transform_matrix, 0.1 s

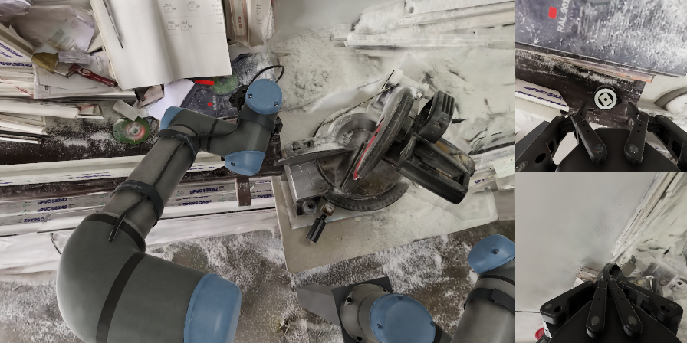R 265 -535 431, 95 5 -31, -23 -57 -79, 0. L 516 -106 50, 6 2 -100, 22 -98 -1, 81. Camera 168 5 1023, 26 -10 -96, -20 -98 5
right matrix: 0.215 -0.234 0.948 0.265 -0.821 -0.569 0.046 -0.535 0.529 -0.788 -0.315 0.431; gripper: 0.000
left matrix: 0.974 0.218 0.055 0.516 0.217 -0.976 0.022 -0.106 0.059 -0.009 -0.998 0.050; gripper: 0.081

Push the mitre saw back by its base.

right matrix: 0.185 -0.219 0.958 0.261 -0.842 -0.538 0.039 -0.542 0.507 -0.814 -0.284 0.431
left matrix: 0.978 0.198 0.066 0.511 0.197 -0.980 0.019 -0.106 0.068 -0.006 -0.998 0.058; gripper: 0.039
